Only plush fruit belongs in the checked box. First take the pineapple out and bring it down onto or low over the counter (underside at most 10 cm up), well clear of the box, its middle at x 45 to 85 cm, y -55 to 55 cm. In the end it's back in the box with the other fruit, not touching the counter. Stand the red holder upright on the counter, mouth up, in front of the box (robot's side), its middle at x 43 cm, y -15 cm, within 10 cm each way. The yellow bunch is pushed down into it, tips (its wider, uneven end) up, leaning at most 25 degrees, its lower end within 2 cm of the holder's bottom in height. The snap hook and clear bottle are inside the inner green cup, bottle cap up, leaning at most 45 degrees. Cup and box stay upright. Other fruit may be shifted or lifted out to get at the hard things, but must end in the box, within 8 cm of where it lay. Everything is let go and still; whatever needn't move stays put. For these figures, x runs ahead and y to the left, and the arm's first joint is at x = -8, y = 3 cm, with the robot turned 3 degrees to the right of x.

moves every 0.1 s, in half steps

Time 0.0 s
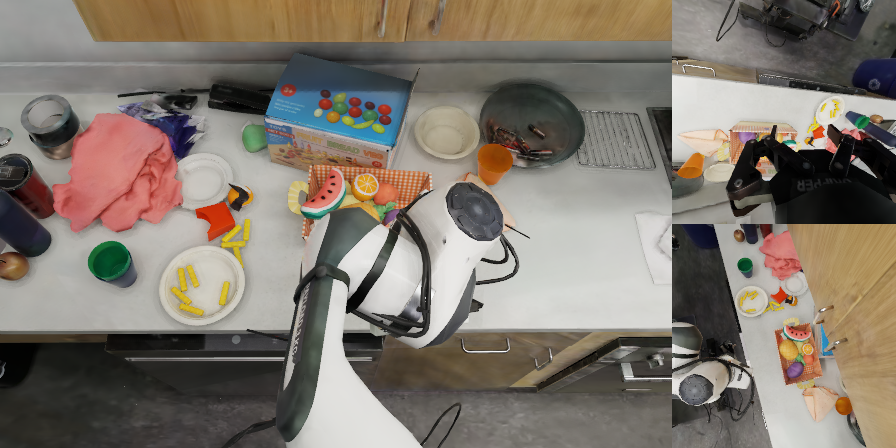C562 R509703331470594514406473479088e492613211

R502514522496516498500
R503528545494532497500
R503540565490546495500
R502548577488552495500
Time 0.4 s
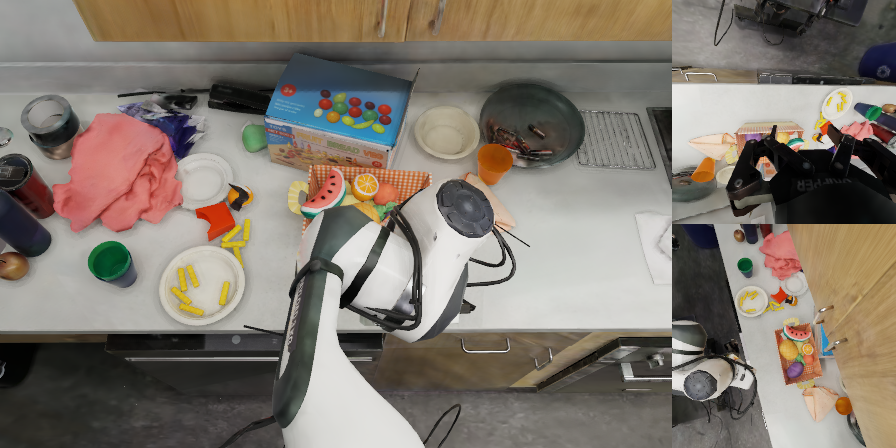C562 R510706335473595516404474493088e492613214

R503550585486556495500
R507548589486558495500
R511546590486558495500
R513546590486558495500
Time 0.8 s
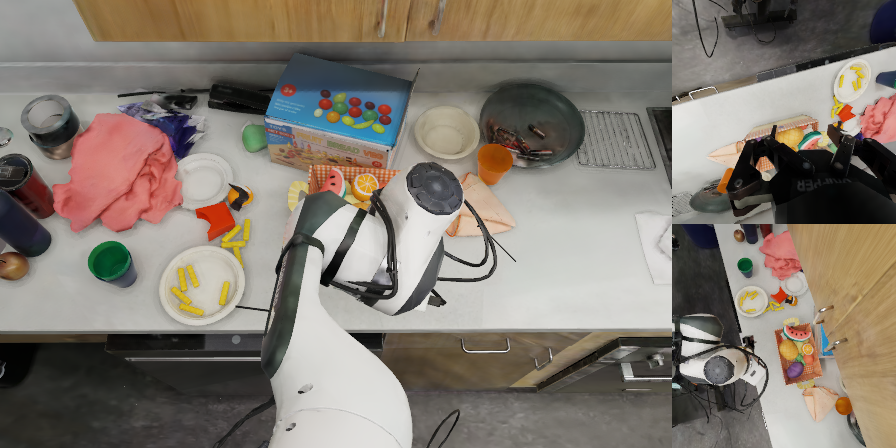C562 R509713346480596517405476522088e491614225

R513544588487556493500
R515546588487556493500
R513546588487556491500
R513546590487558491500
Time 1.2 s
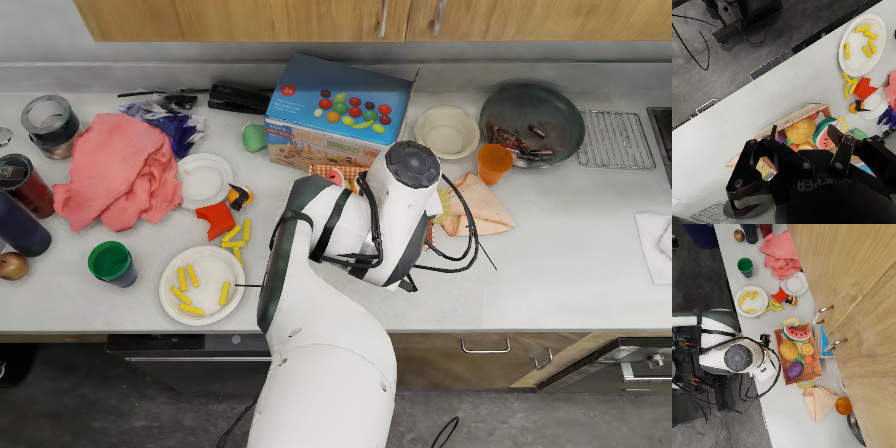C562 R511720357486598516415480548088e490616238

R511548590487558491500
R511548590487558493500
R511546586487554493500
R512540580489548493500
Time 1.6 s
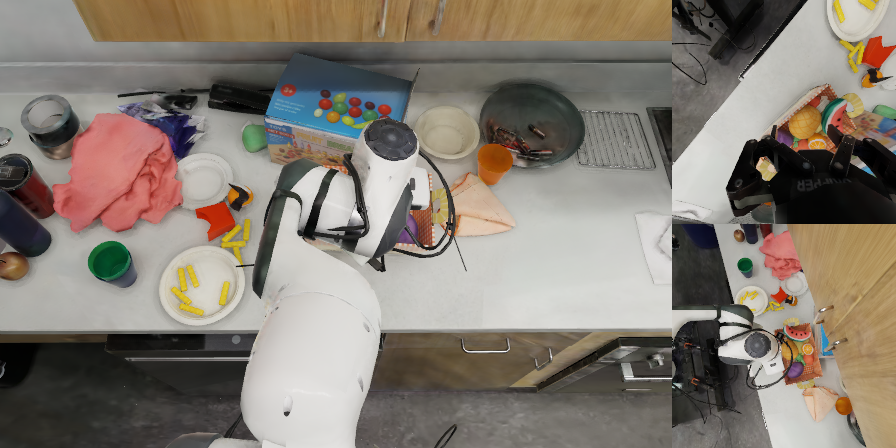C562 R511727368493599513431485570088e489621249

R513534568489540493500
R511522545491528493500
R512518535490524495500
R511512527490520495500
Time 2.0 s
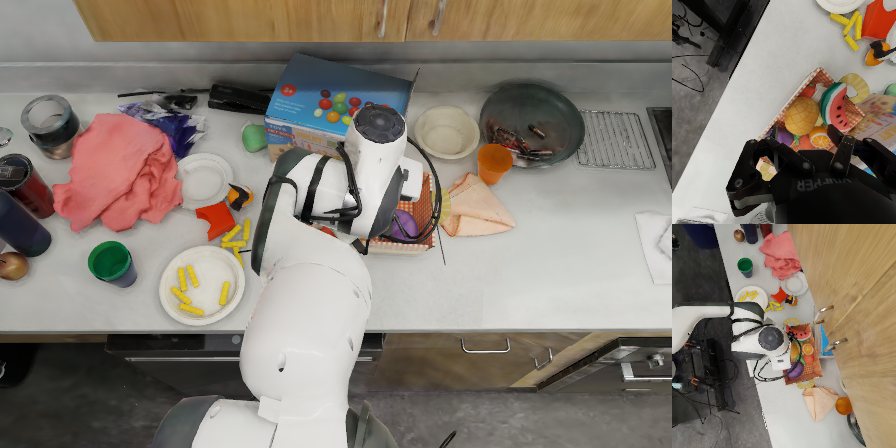C562 R511731375496599512441488580088e488625258

R512510523490520495500
R510510521490518495500
R508512519492516495500
R506512519492516495500
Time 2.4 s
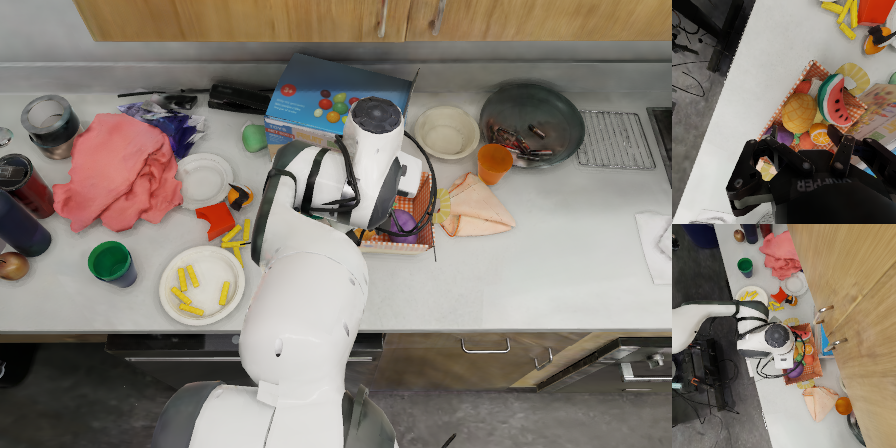C562 R512732379498599510448490585088e487628261

R506512517492514495500
R507510513490512497500
R507508509492510497500
R508504505492506497500
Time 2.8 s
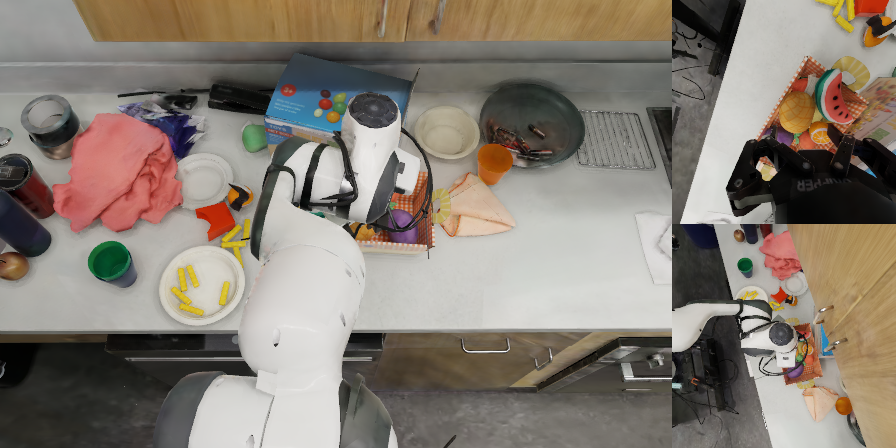C562 R512734381498600509452491587088e487629264

R508502501494504497500
R506500499494504497500
R504500496494504497500
R504500496494504497500
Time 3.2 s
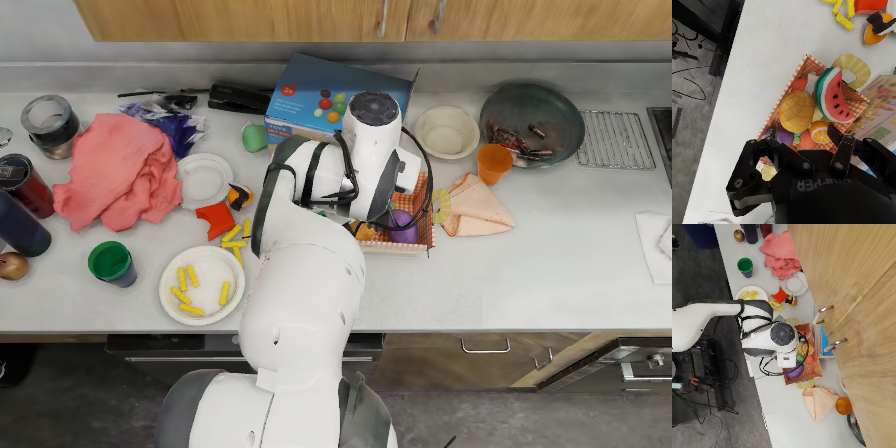C562 R512734381499600508453492588088e487630264

hold
hold
hold
hold
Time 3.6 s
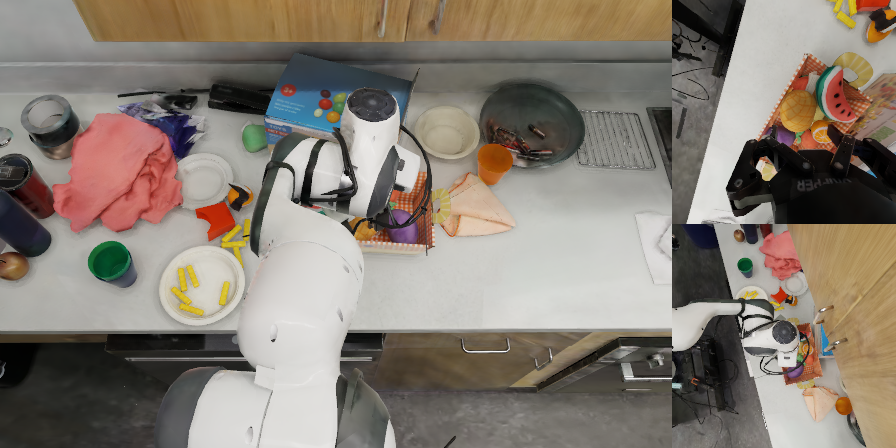C562 R513734381500600507454494588088e486631265

hold
hold
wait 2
R502526502494500499500
R505548507488502501500
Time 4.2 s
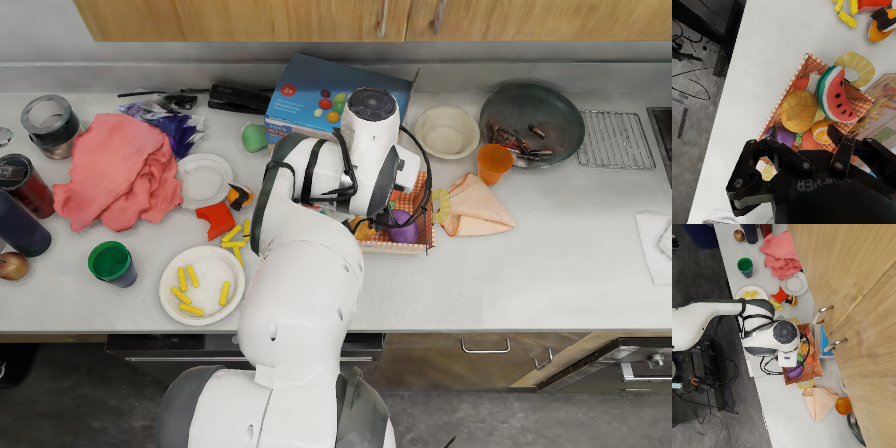C562 R513735380500600505454495589088e486631266

R507550509488502499500
R507558513492502499500
R507554513494500499500
R505550509
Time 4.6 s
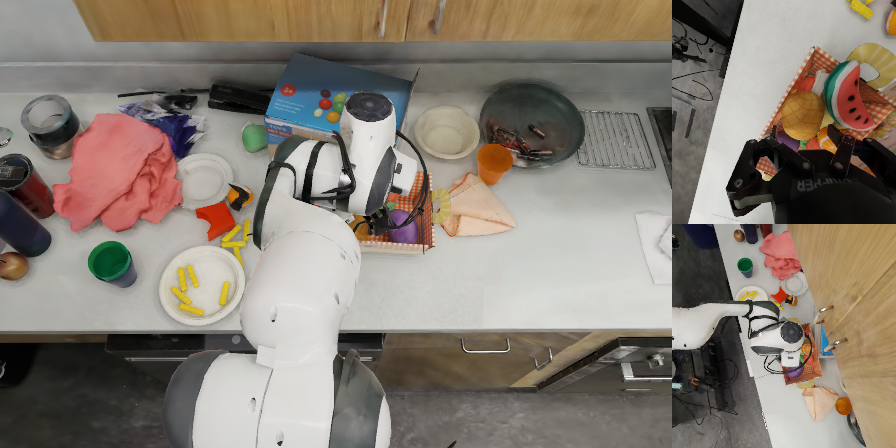C562 R513743381501600500454501589088e486635271

R505534509
R503528508
R503524508
R503522510
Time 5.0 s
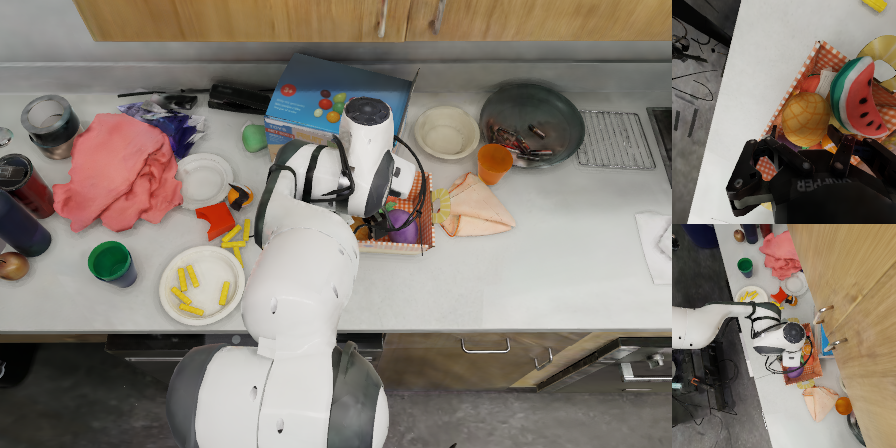C562 R513747380502600498454503589088e486638273

R503524510
R503524510
R501526510504502504500
R501526508504502504500
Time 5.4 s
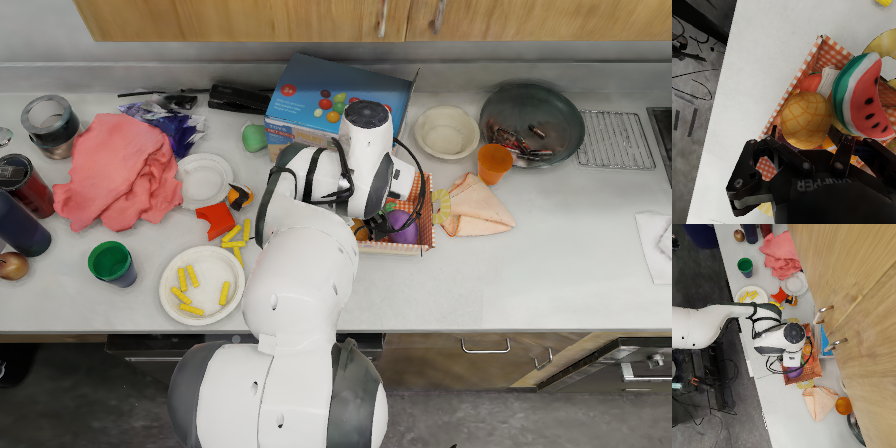C562 R514749381502600497454503589088e486639274

R499522508504502504500
R499516508506502505500
R499512508506502505500
R499508508506502505500
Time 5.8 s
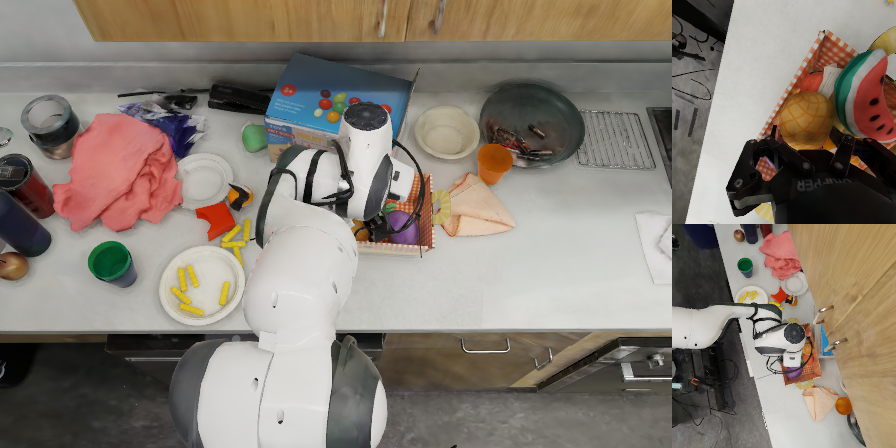C562 R514751381503600497454504589088e486639275

R497506506506502505500
R497506506505502507500
R497506506505502507500
R498506502
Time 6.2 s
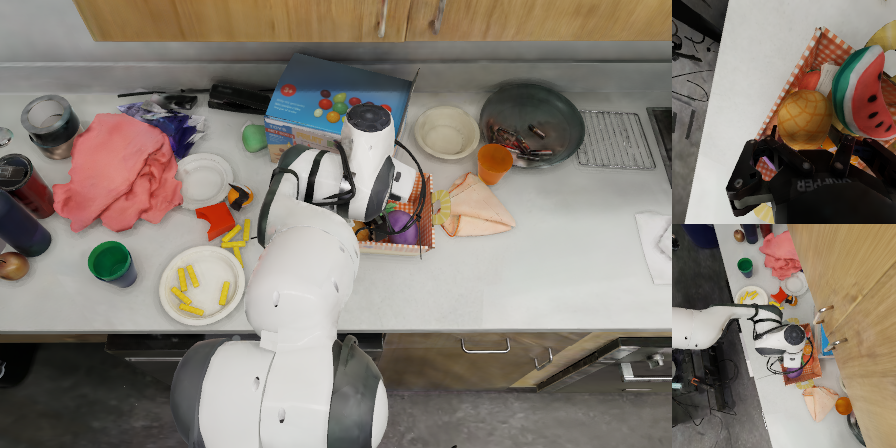C562 R514752382501600499455501589088e486640275

R496504500
R494502497
R494500495
R496498496
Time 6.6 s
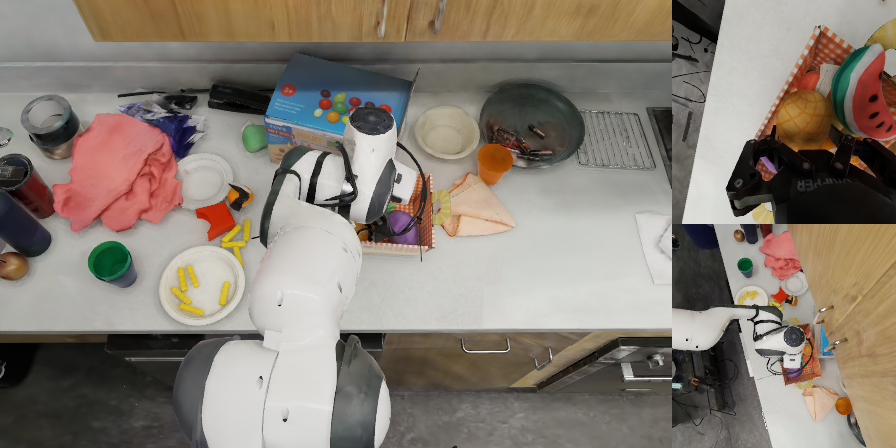C562 R514752382500600500455500589088e487640275

R498496496
R500496496
R500494496
R500494496
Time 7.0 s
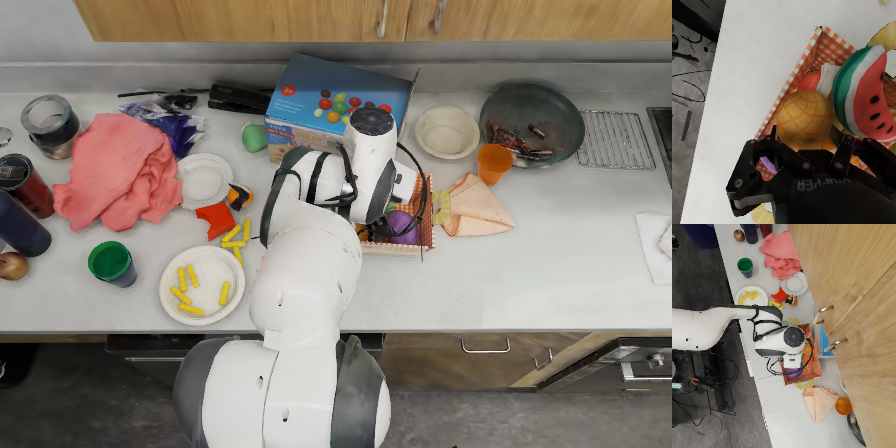C562 R514752382500600500454500589088e487640275

R500494496500500500460
R498496496500500500460
R498498498498500500460
R498500498498500500460
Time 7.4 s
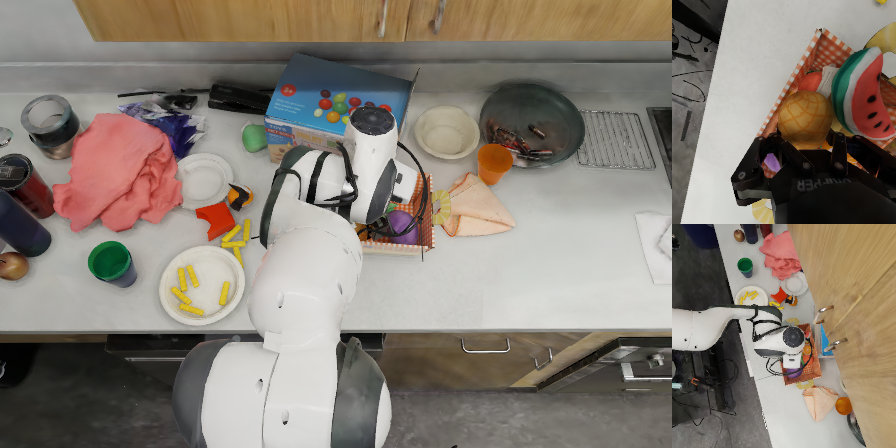C562 R514751382500600500454500589072e487639274

R500504498498500498460
R500504498498500498460
R500504498498500498460
hold
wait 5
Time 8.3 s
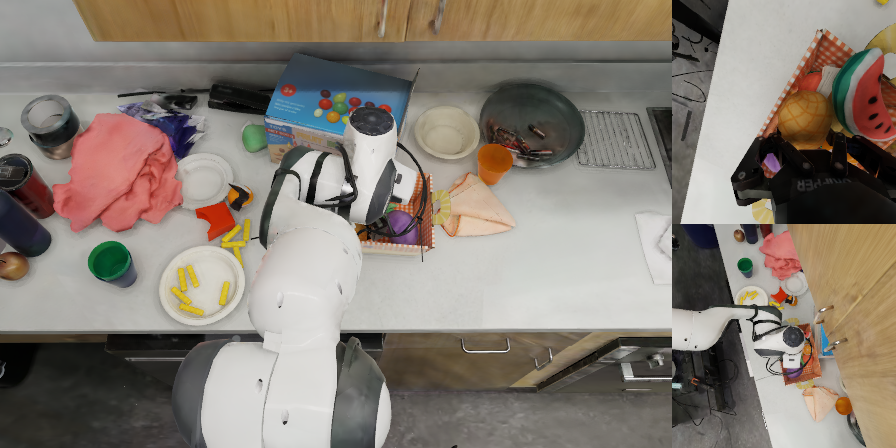C562 R514752382500600500454500589072e487639274

hold
hold
hold
hold
hold
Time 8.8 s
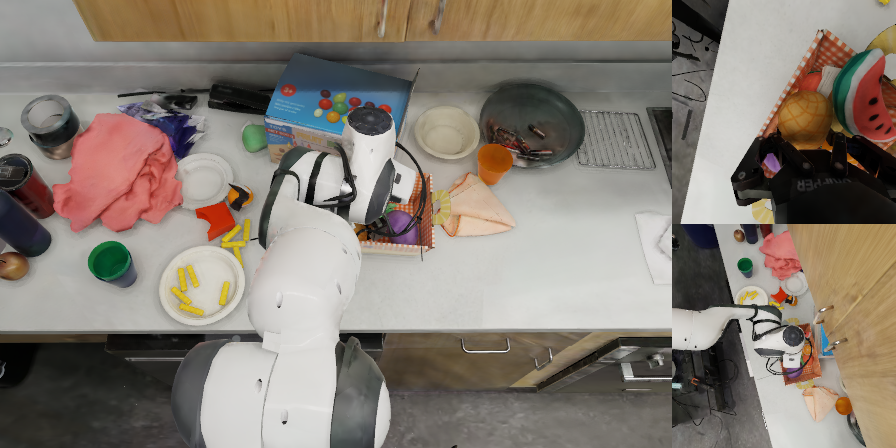C562 R514752381500600500454500589072e486639274

R502478500
R502456500
R502428496
R505402492
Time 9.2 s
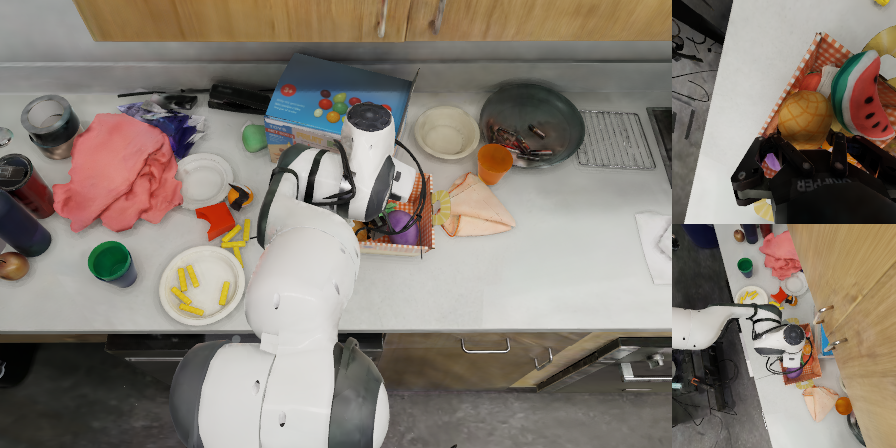C562 R514749381501600498454502589072e486638273

R511378475
R517366457
R534366439
R550374427504500498490
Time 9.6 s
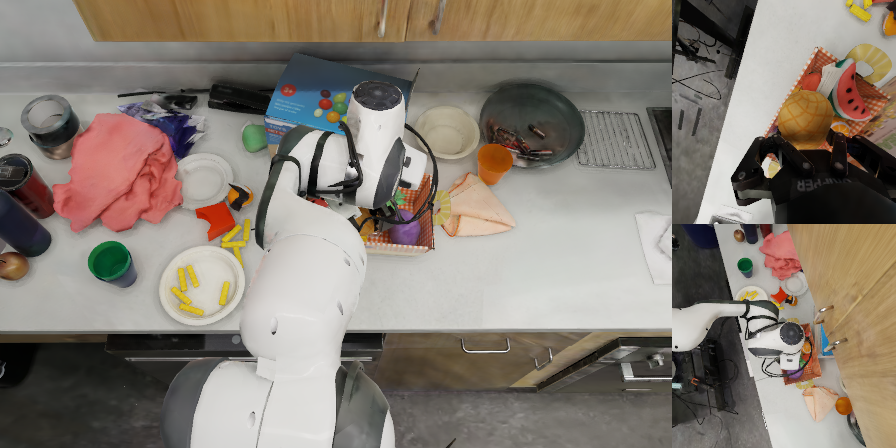C562 R517732377502600498455502589072e487632266

R567410433506498497490
R578444442507498495490
R583472454507496493490
R588490469509494493490
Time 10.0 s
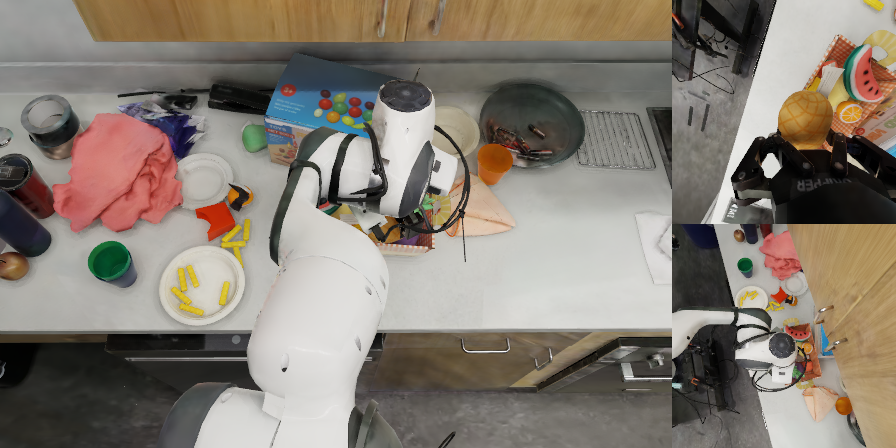C562 R529724369506600499457503590072e489626259

R593498480511494491490
R596500486511492491490
R598500486511492489490
R600498488511492489490
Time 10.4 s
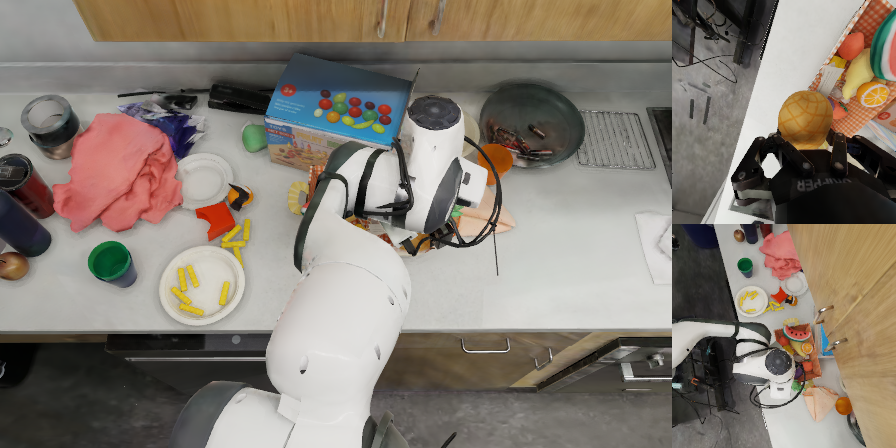C562 R543726365511599501457504590072e491626258

R600500490513492489490
R597510492511492491490
R595520494511494491490
R595528496509494491490
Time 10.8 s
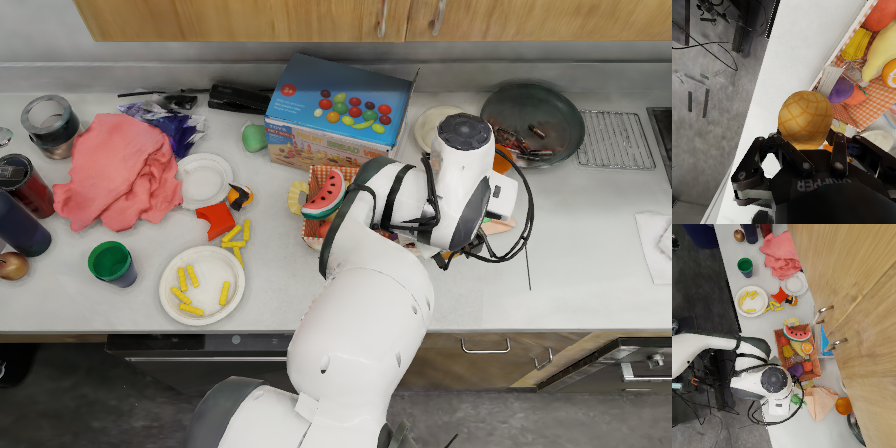C562 R557728362516599504457503590072e494626258

R591542497509494493490
R587552499507492493490
R580558500507492495490
R574566504508494499490
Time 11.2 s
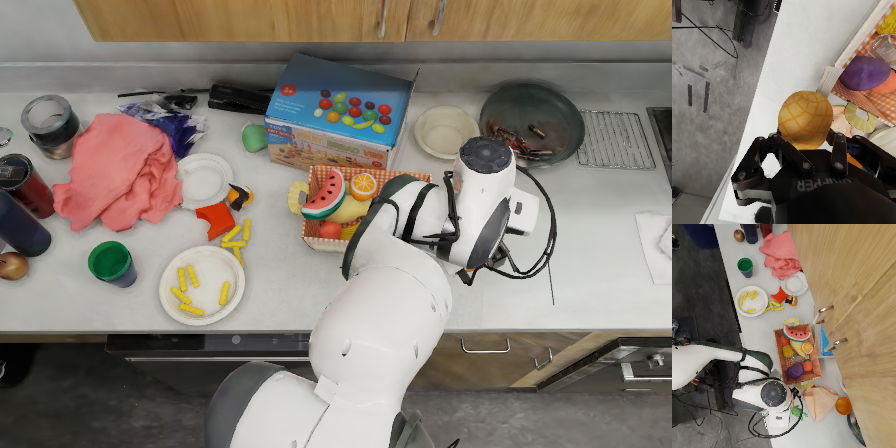C562 R569736359519598504457505590072e497629262

R568570505508494501490
R566572505508494501490
R547550511508494501490
R539546514508494501490
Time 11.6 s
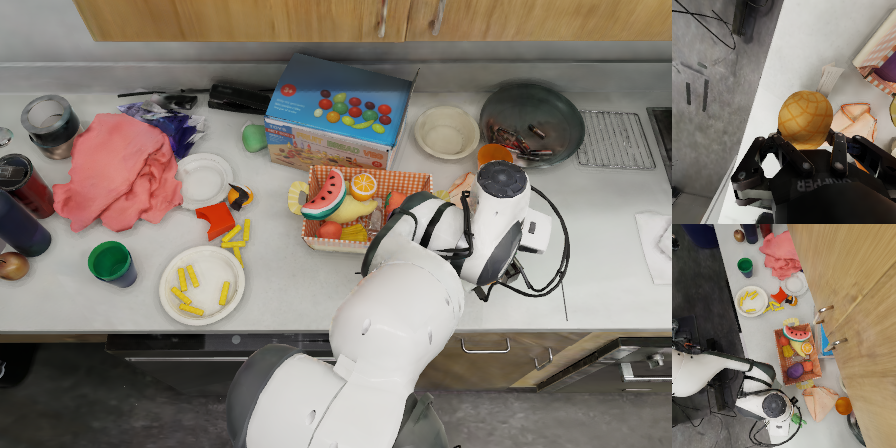C562 R577747357520598504457505590072e500634267

R532540519508494503490
R530536521510494503490
R532534521510494503490
R530524523510494501490
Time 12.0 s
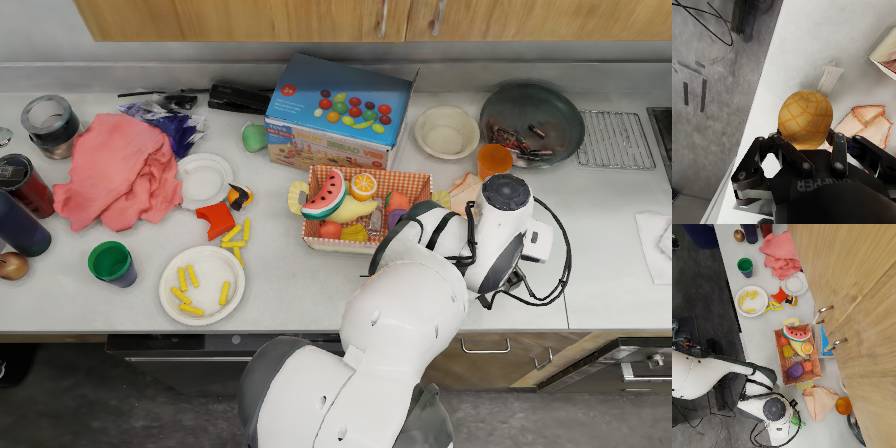C562 R580754356520598504456505590072e502637269

R524520525508496501490
R517514526508496501490
R513512528508496501490
R511512527510496501490
